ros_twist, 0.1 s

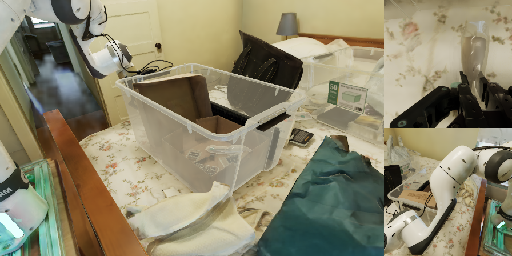R 524 390 59, 20 -45 -87, -98 -15 -14, 16. Camera 189 -557 538, 44 74 -51, 84 -54 -5

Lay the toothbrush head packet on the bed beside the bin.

twist: {linear: {x: -0.001, y: -0.004, z: -0.030}, angular: {x: 0.00, y: 0.00, z: 0.00}}
gripper: {position: 0.000}
